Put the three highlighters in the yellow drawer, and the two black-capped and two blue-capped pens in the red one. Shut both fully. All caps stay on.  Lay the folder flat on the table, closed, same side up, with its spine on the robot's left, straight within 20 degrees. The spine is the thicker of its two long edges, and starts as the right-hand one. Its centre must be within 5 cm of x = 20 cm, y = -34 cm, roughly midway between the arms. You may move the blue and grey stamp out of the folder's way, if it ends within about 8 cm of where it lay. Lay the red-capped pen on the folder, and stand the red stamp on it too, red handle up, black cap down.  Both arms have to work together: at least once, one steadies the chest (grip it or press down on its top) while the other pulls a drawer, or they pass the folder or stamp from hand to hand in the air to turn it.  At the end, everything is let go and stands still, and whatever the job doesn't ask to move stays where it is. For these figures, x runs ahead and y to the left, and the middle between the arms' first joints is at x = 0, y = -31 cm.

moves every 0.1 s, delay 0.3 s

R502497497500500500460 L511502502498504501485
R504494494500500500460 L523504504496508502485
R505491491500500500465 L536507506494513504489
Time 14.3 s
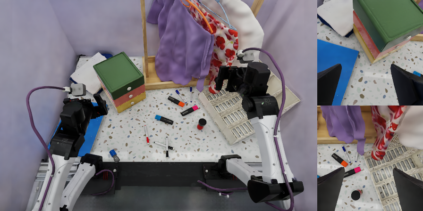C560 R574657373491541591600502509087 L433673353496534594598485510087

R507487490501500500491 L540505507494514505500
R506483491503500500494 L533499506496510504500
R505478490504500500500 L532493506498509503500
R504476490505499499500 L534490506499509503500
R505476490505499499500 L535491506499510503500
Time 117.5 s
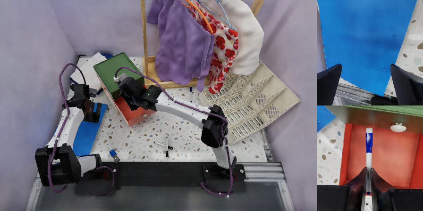C560 R468697365453572552574500567008 L409715352470588536595532498086

hold
hold
hold
hold
R500508500
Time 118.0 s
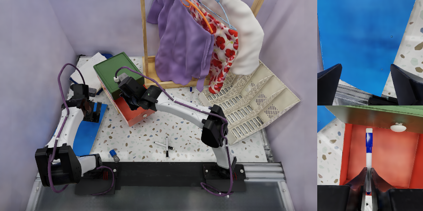C560 R468697365453572552574500567008 L410715353472589536595530500086

R500514500
R500521500
R501526500
R499525502
R497522504
R494522507
R494525510
R493528512
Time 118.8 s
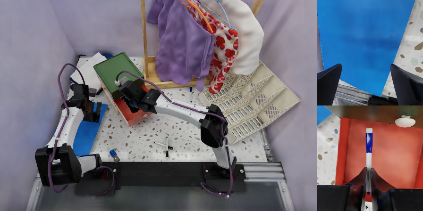C560 R468704365454572551574500567008 L410715353472589536595530500086

R494529512
R494526510
R494523509
R495515505
R497509503
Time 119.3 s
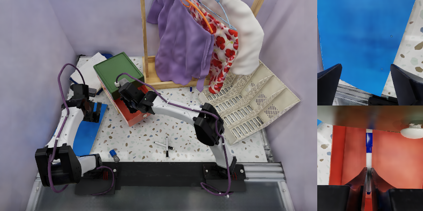C560 R466711369454572552575500566008 L410715352472589536595530500086

R498504501500498500515
R499502500500498500515
R499502500500498500513
R499502500
R500503499
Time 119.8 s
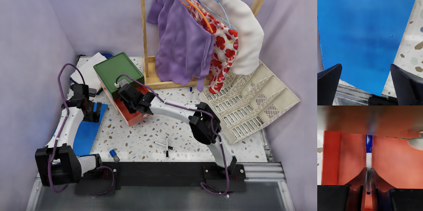C560 R465715371454572553576500565015 L410715352472589536595530500086

R500503499
R501503499
R506495493
R510486487
R514475482
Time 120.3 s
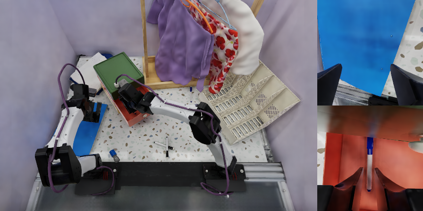C560 R464715371453571552575500566022 L410715352472589536595530500086

R516460478
R515440480
R513430479502500503500
R515429482502501501500
R517429487502503501500
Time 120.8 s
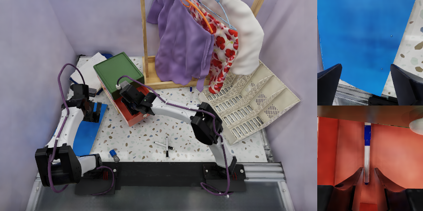C560 R468715368455574551574499567022 L410715352472589536595530500086

R530442496504507499500
R543455504505510498500
R552465510506513497500
R555476515507515496506
R557484520507516495506
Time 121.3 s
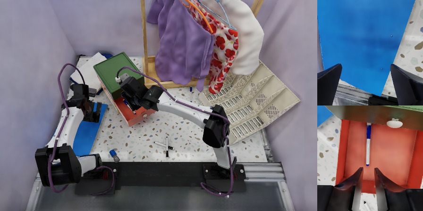C560 R471696365454572552574499567022 L410715352472589536595530500086

R556489520507515495505
R540489514506511497500
R538489514507511498500
R537489516509511499500
R544493518509512498500
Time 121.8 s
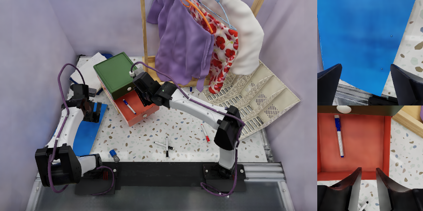C560 R489693371467572561582491556028 L410715352472589536595530500086

R536489516508510499500
R535490517509511499500
R534494516509511498500
R541502516509512497500
R533497514508510498500
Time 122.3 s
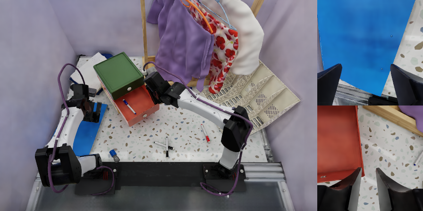C560 R502696376477571566588485546028 L410715352472589536595530500086

R533498514509511498500
R531498513510511498500
R538505513510512497500
R531500512509510498500
R531500513509511498500
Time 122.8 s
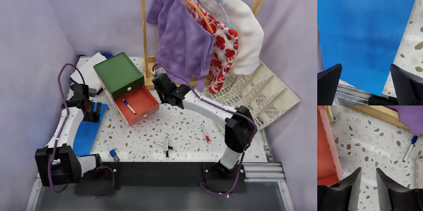C560 R513703380487570571591479537028 L410715352472589536595530500086

R530501513510511498500
R536507512510512497500
R530502510509511497500
R529501511510511498500
R528502513511511498500
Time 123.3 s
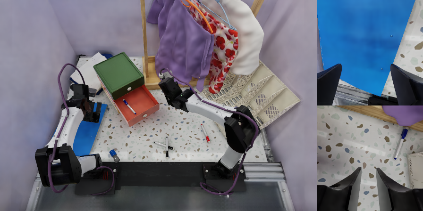C560 R525712383498567574593474526028 L410715352472589536595530500086

R535511513510512497500
R530505511508511497500
R528506513509511497500
R525509514508511496500
R528517512507511495500
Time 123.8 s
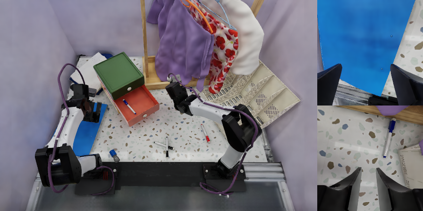C560 R536720386509564577594468515028 L410715352472589536595530500086

R525515509505509495500
R520511509505508496500
R515505510505507497500
R513505511505507497500
R515507508504506496500
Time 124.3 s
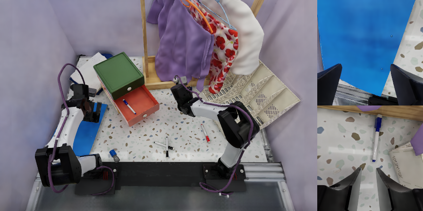C560 R544726389518559578594465505028 L410715352472589536595530500086

R513506506504505496500
R511502503503505497500
R509501504503504497500
R509502505502504497500
R509504506502504497500
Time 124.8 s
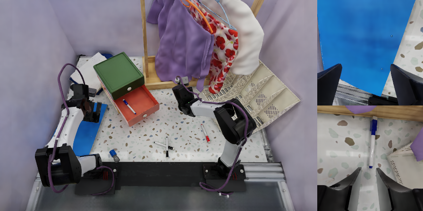C560 R547730393521557579593464501028 L410715352472589536595530500086

R510505506501504497500
R508502504502503498500
R506498503502503498500
R504496502502503498500
R504497500502503498500
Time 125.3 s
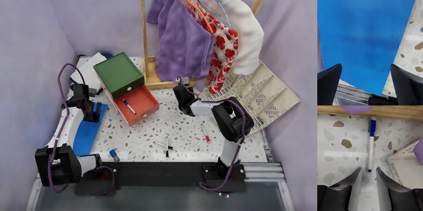C560 R549732394523557579593463499028 L410715352472589536595530500086

R504497500501503498500
R504497500502503498500
R504498500501502498500
R503498500
hold
hold
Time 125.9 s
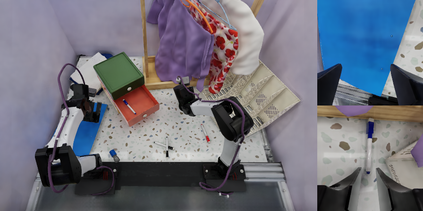C560 R550732395524555580593463498028 L410715352472589536595530500086

hold
hold
hold
R500504505500501500500
R502507508
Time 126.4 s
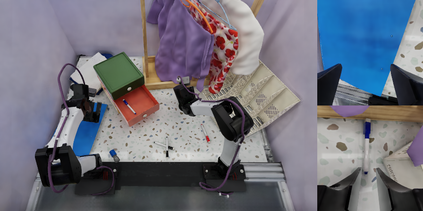C560 R550732395526554580592461496028 L410715352472589536595530500086

R502509511
R502504514
R500497515503501503500
R497495516503500503500
R497498514503500503500
R497500515502500503500
R498501514502500502500
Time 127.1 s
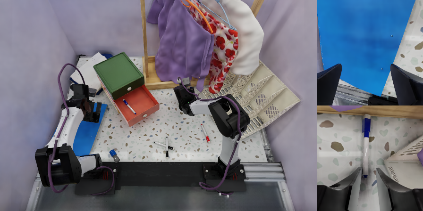C560 R552736396529556578591460495028 L410715352472589536595530500086

R498501511
R498501507
R498501504
R498501504
R498501504
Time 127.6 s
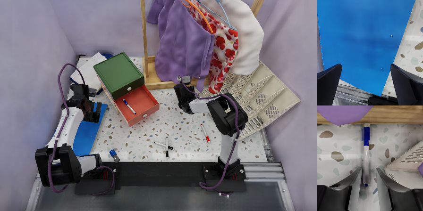C560 R552736400529554579592460493028 L410715352472589536595530500086

R498501503
R497501502
R497501501
R497501500
R498501500
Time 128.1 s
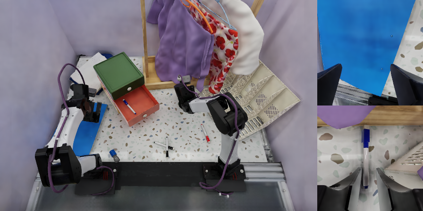C560 R553736400529553579592461493028 L410715352472589536595530500086

hold
hold
hold
hold
R499503499
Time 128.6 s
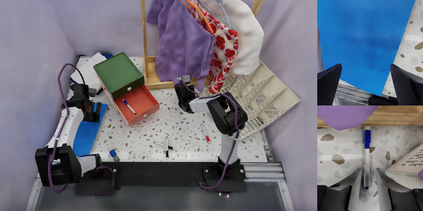C560 R552736401528554579592461494028 L410715352472589536595530500086

R499506499
R499506499499500501485
R500505499499500500485
R501505498499500500489
R502503498
R503503498
R503503498
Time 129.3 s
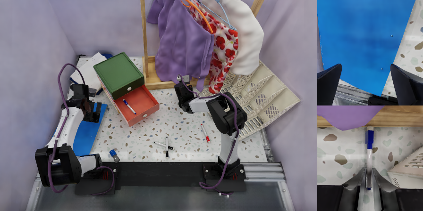C560 R551737401527554580592462495014 L410715352472589536595530500086

R503503498500501499486
R502503498500501499486
R503502498500501499492
R503502498500501499492
R503502498500501499492
R503502498
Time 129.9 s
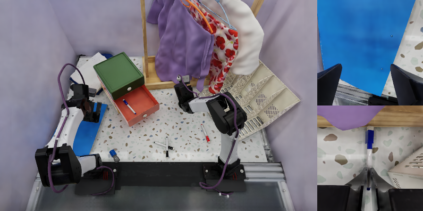C560 R551737401527554580592462495008 L410715352472589536595530500086

R503502497
R502502497
R502502497
R502502497
R502502497
R502502498
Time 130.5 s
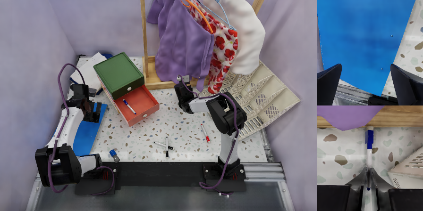C560 R551737401527554580592462495008 L410715352472589536595530500086

R502502498
R501502498
R501502498
R501502498
R500502498
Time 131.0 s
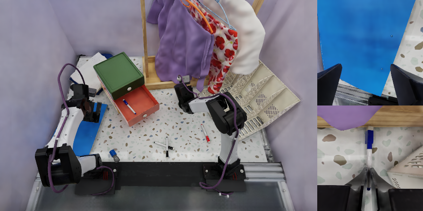C560 R552737401527553580592462494008 L410715352472589536595530500086

R500502498
R500502498
R500502498
R500501498
R501501498
R501501498
R501502498
R500501498
R500501498
R500501498
R497491489
R493481479498499500492
R483463467497496502492
R471447460498492505492
R459432464500489510492
R466440482504492511492
R464440485503491512492
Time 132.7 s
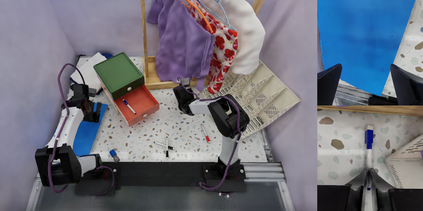C560 R551736393529558576591458498008 L410715352472589536595530500086

R455439491501489513492
R441428491501486516492
R446432498505488517492
R446431497505488518492
R447434494502487517492
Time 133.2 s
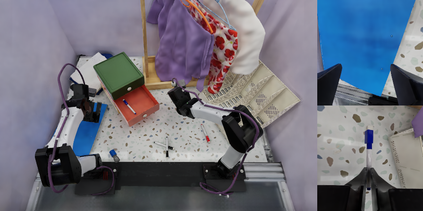C560 R541722380518566573592462512008 L410715352472589536595530500086

R454442499503490515492
R443436497503487517492
R440439493501486517492
R449447496502489515492
R447453497502489515492
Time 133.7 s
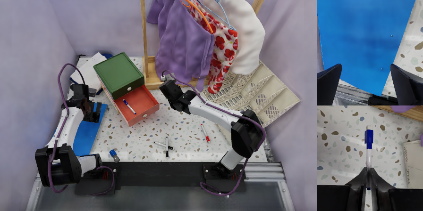C560 R525706376500570572593473527008 L410715352472589536595530500086

R452464495501490513492
R446464495500488514492
R450463497502490514492
R447465499501489515492
R446469500501490515492
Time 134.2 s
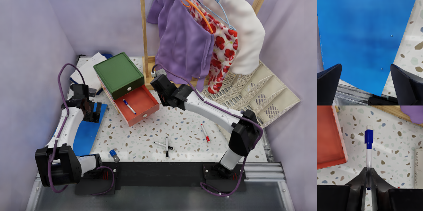C560 R511697372486573566590482539008 L410715352472589536595530500086

R443472501500489516492
R450474501501491515492
R457478504503492514492
R463479508504494514492
R464480511505495514492
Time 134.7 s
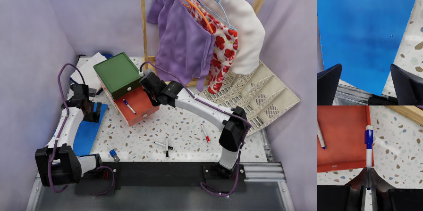C560 R497695369476577559586490550008 L410715352472589536595530500086

R463478513506495514492
R463474514507496515492
R465470515509496516492
R467469516509497516492
R469470517509497515492
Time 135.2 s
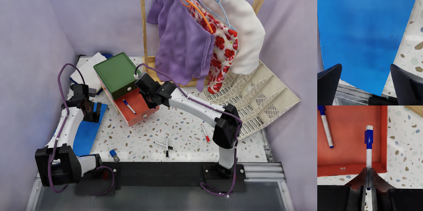C560 R493701368474581553584492553008 L410715352472589536595530500086

R470474517509497514492
R471474517509497514492
R473471516509498514492
R475470515509498513492
R476470514509498513492
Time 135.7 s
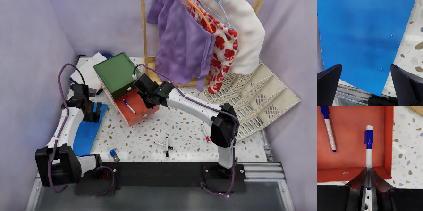C560 R490703369472580552584494554008 L410715352472589536595530500086

R476470514509498513492
R476470514509498513492
R478471513508498512492
R481474511507498510492
R486479508506498508492
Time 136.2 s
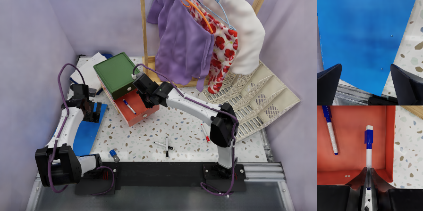C560 R489702370470579553584495554008 L410715352472589536595530500086

R492487505504499505492
R497494502
R500496500
R502498499
R502498498
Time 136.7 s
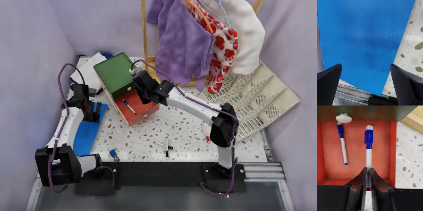C560 R483696373462572558583500555008 L410715352472589536595530500086

R502499498
R502499498
R502499498
R502499498
R502499498
R502499498
R502501498
R502503498
R502504499
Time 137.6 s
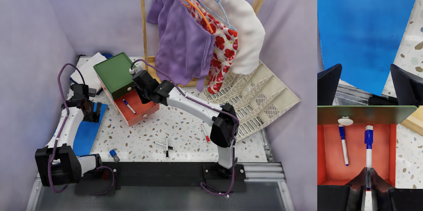C560 R483695374461571558583500555008 L410715352472589536595530500086

R502504499
R501503499
R501503499
R501509500
R500514500
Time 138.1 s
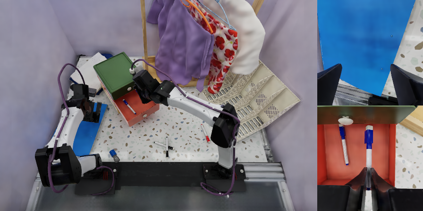C560 R483695373461571558583500555008 L410715352472589536595530500086

R499518501
R496516503
R494514505
R493514506502500503492
R492514508502500503492
R491514510502500503492
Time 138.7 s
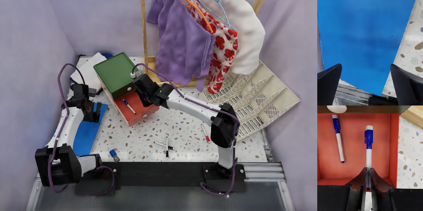C560 R485702372463574556583499555008 L410715352472589536595530500086

R489516513502500503492
R488519515
R487524518
R486530518
R487531518
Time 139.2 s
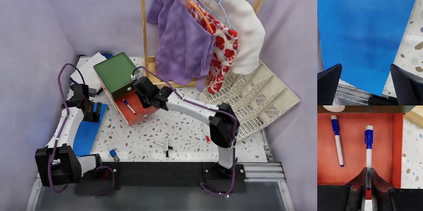C560 R484705373461572558583500555008 L410715352472589536595530500086

R488525519
R490514518
R491506516
R492502514502500502515
R492502513501500502515
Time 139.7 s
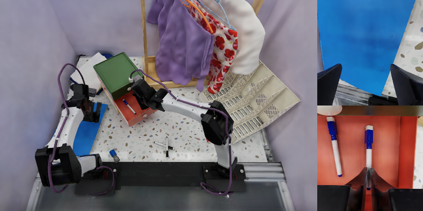C560 R481714375462573557583499556008 L410715352472589536595530500086

R493502513501500501514
R493503512
R496505510
R499506505
R499503502
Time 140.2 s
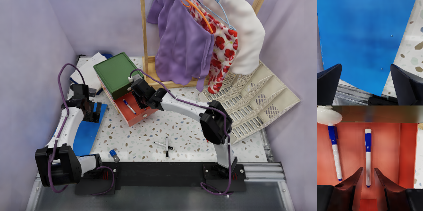C560 R479713377461572557583500556022 L410715352472589536595530500086

R504491494
R509482486
R514472479
R519463473
R521450474
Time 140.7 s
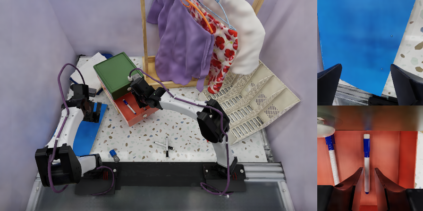C560 R479715379462572557583499556022 L410715352472589536595530500086

R518444475
R519446474499503499500
R519446473499505499500
R527462464499510498500
R533477456499514498500
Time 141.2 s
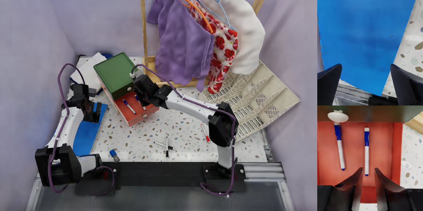C560 R482702374460571558582500557022 L410715352472589536595530500086

R537490452499518498500
R533500463498515497500
R533511468498516497517
R533519471499517497517
R537527464499518496512
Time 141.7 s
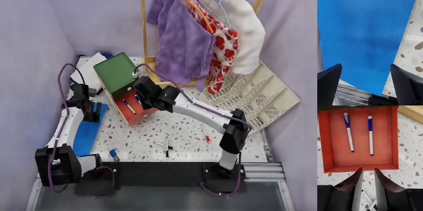C560 R487690362463571560586502551022 L410715352472589536595530500086

R529516470500515498500
R528514473501515499500
R531516476502516499500
R536525471502517498500
R530519475502514498500
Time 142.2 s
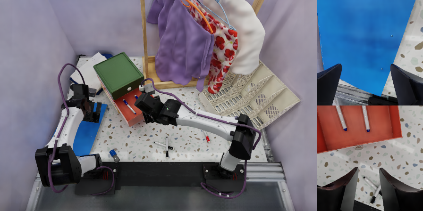C560 R494698350473574562592501539039 L410715352472589536595530500086

R529519477503514499500
R531520479503516499500
R536527474503516498500
R530520480503514499500
R532522483504514499500
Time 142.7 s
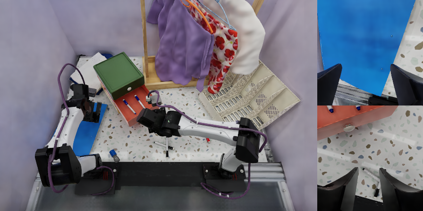C560 R500706341482575564596500527039 L410715352472589536595530500086

R532522486505515499500
R533525484505514498500
R527518488505511498500
R524516494505510498500
R524516498505509498500
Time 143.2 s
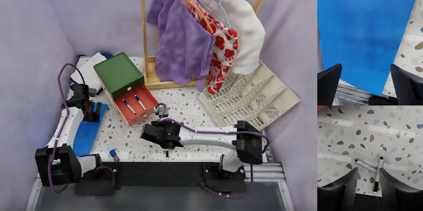C560 R507716332490575565599500514039 L410715352472589536595530500086

R524518499505508497500
R522517498505507496500
R519514499505506496500
R517510500505505496500
R518512502504504495500
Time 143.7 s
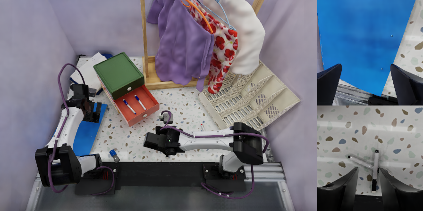C560 R511723329495575566600502506039 L410715352472589536595530500086

R519512503504503494500
R519514504504503494500
R519515505504503493500
R519513504504502493500
R518510503504502493500
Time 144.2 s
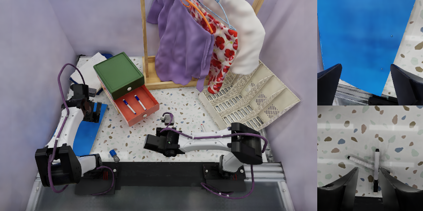C560 R511725328495575566600504503039 L410715352472589536595530500086

R519508503504502494500
R519506503504502493500
R520506503504502493500
R520506503504502493500
R518505503504502493500
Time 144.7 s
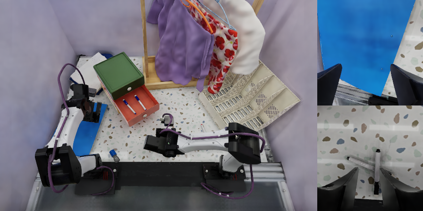C560 R510727329495575566600505503039 L410715352472589536595530500086

R513502502503501495500
R508500501502501497500
R505500500
R503500499
hold
